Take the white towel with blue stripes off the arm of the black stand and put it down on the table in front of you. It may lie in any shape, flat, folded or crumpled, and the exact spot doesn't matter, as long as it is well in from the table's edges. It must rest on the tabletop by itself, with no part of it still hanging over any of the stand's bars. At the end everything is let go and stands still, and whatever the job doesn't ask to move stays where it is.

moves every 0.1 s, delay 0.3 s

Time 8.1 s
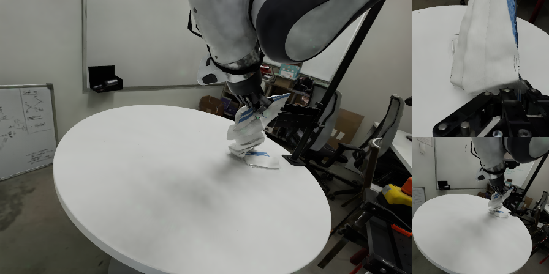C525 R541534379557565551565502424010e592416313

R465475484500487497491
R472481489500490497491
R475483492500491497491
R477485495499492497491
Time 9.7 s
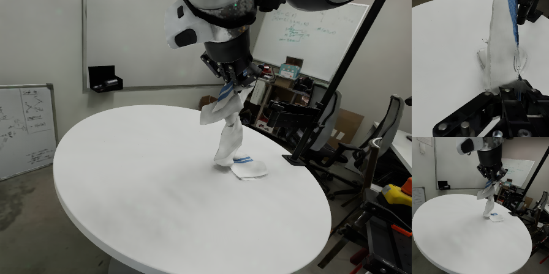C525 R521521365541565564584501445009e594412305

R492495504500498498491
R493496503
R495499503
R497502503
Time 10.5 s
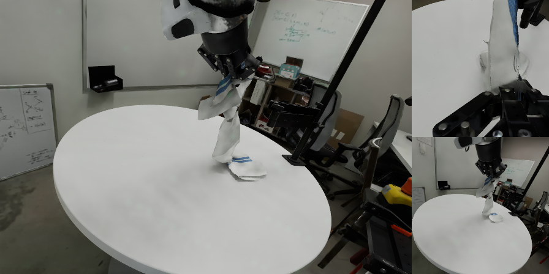C525 R519518366540565565585500447009e593412305

hold
hold
hold
hold
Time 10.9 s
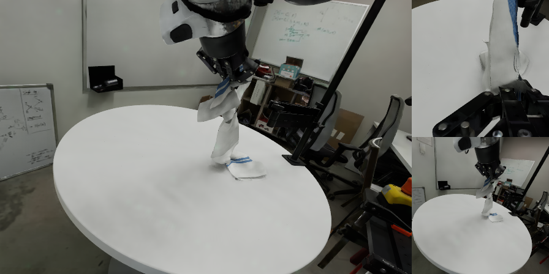C525 R519520367541565565585500447009e593413306

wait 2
R495507503500497498491
R489516507499494496491
R482527512498490494491
R475538515496488493491
R472543517496487493491
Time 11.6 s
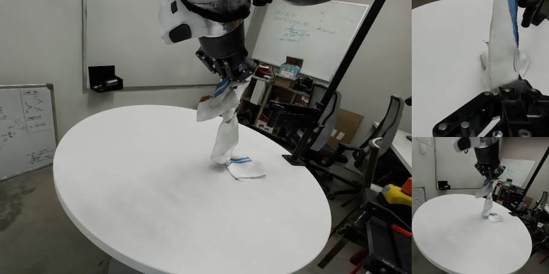C525 R518520367540564566586499448009e591414306

R471546519495487493491
R471547520495487493491
R472546519495486493491
R474546518496488493491
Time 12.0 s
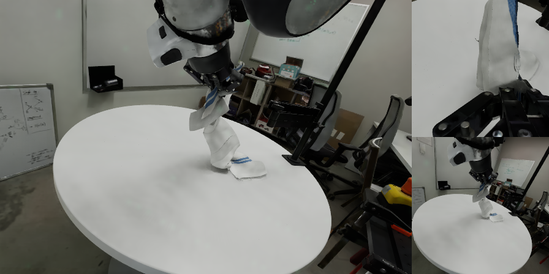C525 R512530371537563569591491460009e586420309

R476547517497490492491
R477547516497492491491
R477550515497492491491
R477551514498493491491
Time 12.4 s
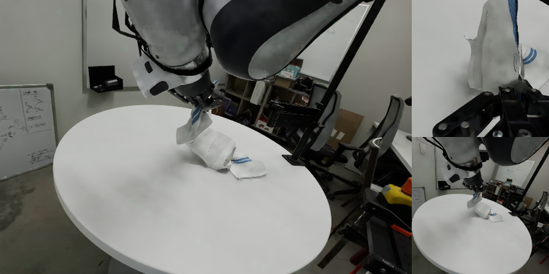C525 R506542375534563570594482471009e579429312

R478552513498493491491
R479550512498493491491
R480546511499493492491
R482539510500494493491
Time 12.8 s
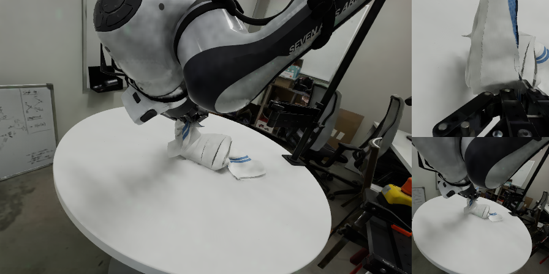C525 R502556379535562570594472478009e573442315

R485530508500495494491
R483533501498495497491
R484536497498495498491
R485539493497495499491
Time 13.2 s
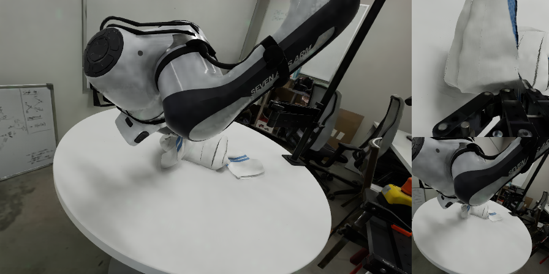C525 R499564384538558572591464482010e569453316

R486541490497495499491
R486542487496495500491
R485543485495495501491
R485545483495495501491
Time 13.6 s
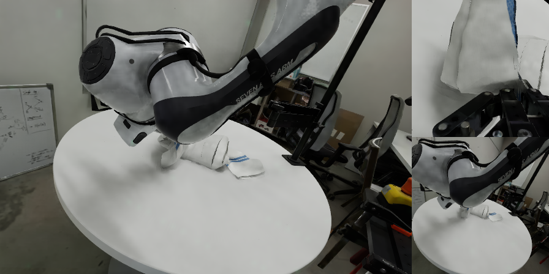C525 R498565387539556573590460483009e568458317

R486546481495496501491
R487545479494496501491
R488540478494497502491
R491527484496498501491
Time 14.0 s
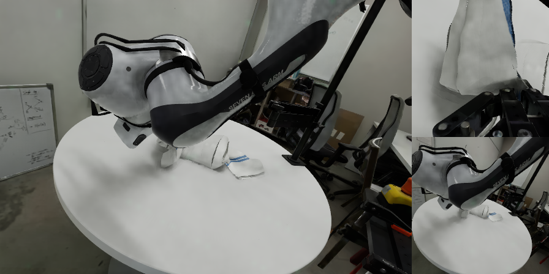C525 R497568389539555574589458484009e567462317

R493513490497499502491
R494506494
R495504494
R497503495
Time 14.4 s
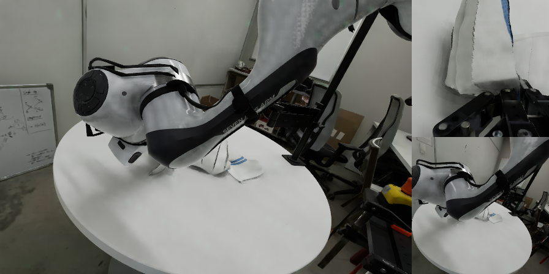C525 R495577385536557574590458488009e566467316

R499502497
R500501498
hold
hold
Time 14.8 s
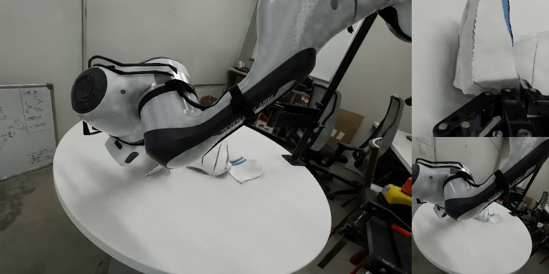C525 R494578384535560572591460489009e566468316

hold
hold
hold
hold
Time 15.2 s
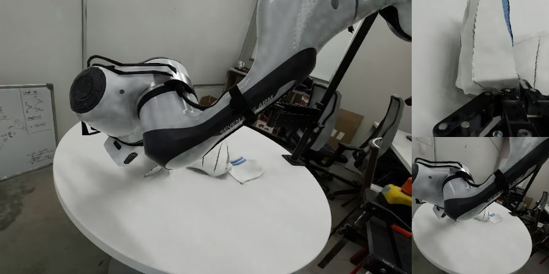C525 R493578384535559572591460489009e566468315

hold
R501501500500500499535
R501501500500500499535
R501501500500500500535
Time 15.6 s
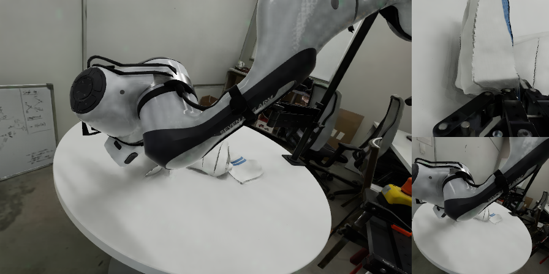C525 R494578384535559572591459489009e566468315

R501500500501501500525
R500500500501501500513
hold
hold
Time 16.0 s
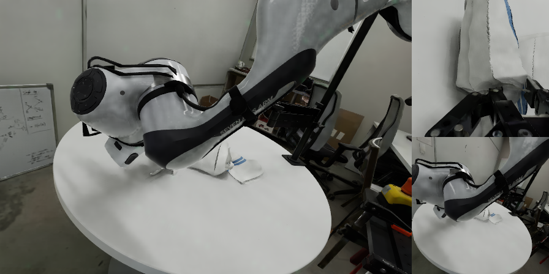C525 R494578384535559572591459489043e566468315

hold
hold
hold
hold
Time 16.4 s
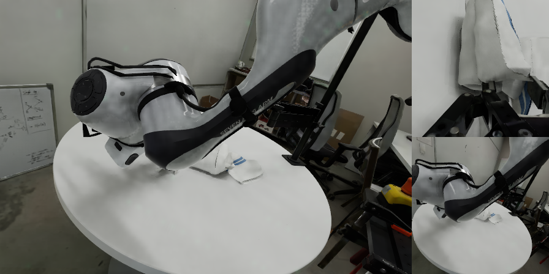C525 R494578384535559573590459489043e566468315

hold
hold
R496494492
R493487483
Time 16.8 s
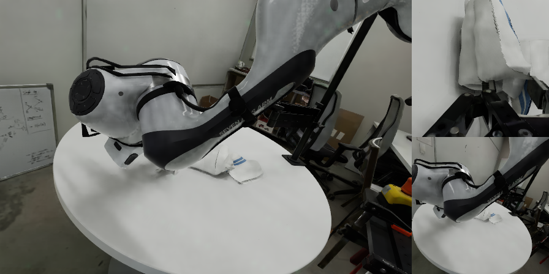C525 R494578384536558573590459489043e565468315

R487472469500500500512
R484458457500500500512
R491442457498500504528
R500431461496501508517
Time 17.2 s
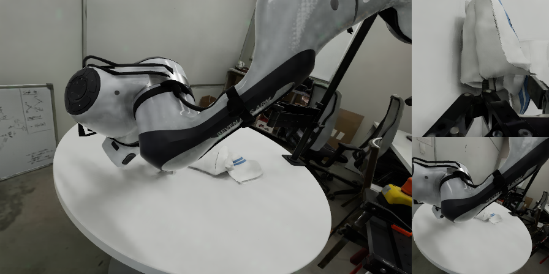C525 R492576381536558573590459488044e565467313

R516424472494502510532
R531421481493502511520
R533442487493501508515
R530466491494500506500
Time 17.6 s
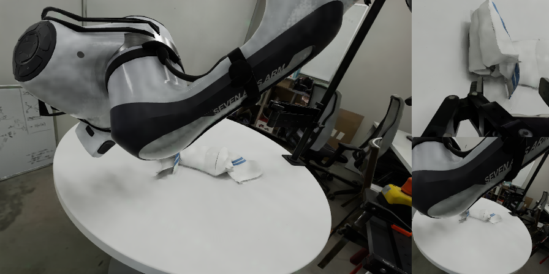C525 R486557370533561572593465487078e567454309

R525488492496499503500
R518502492497499502500
R513506492497498501500
R509504493498498501500
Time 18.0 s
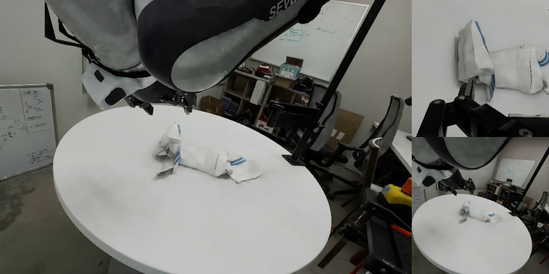C525 R491544369531565570594470486087e572440310

R508500495
R508497498
R507498500
R505500501
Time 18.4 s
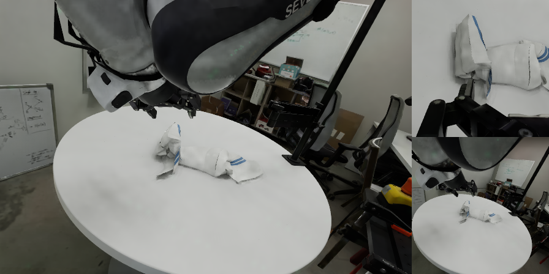C525 R492546367530566568595471487087e573438310

R503502501
R501503500
R499502500
R498501501
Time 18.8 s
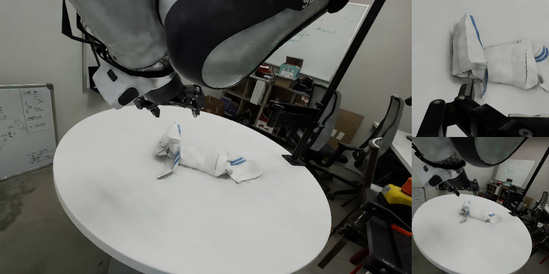C525 R494545367529566569595470488087e575435311

R497500501
R497500501
R497501501
R497500501
R497500501
R497500501
R497501501
R497501501
R498501501
R499502500
R499502500
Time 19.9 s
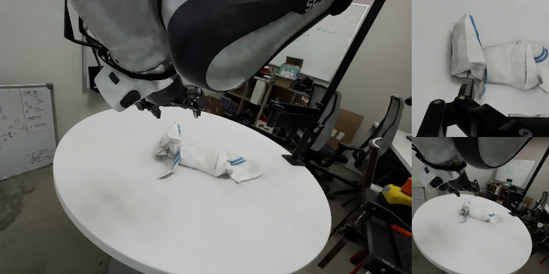C525 R494545367529566569595471488087e575435311

R500502500
hold
hold
hold
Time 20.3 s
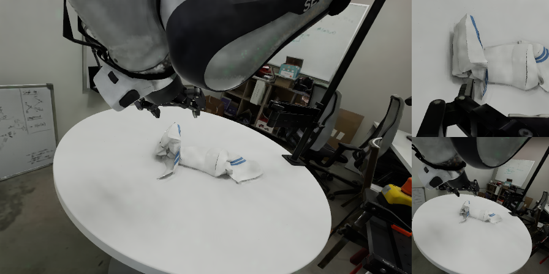C525 R494546367529566569595471488087e575435311

hold
hold
hold
hold
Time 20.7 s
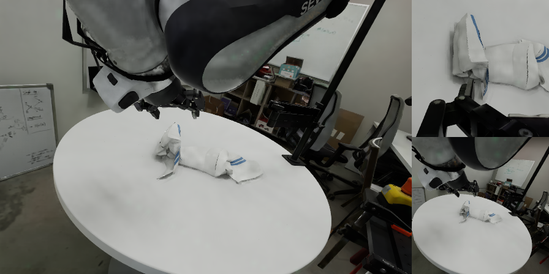C525 R493546367529566569595471488087e574436311

hold
hold
hold
hold
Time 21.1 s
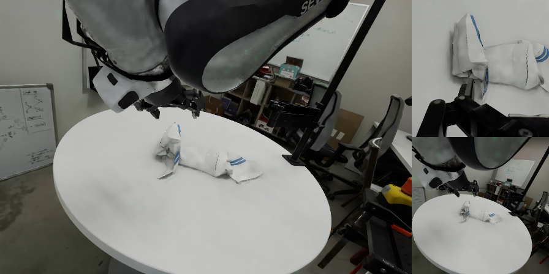C525 R494546367529566569595470488087e574436311

hold
hold
hold
hold
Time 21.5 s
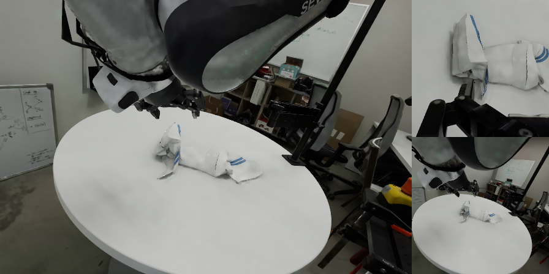C525 R494546367529566569595470488087e574436311

done
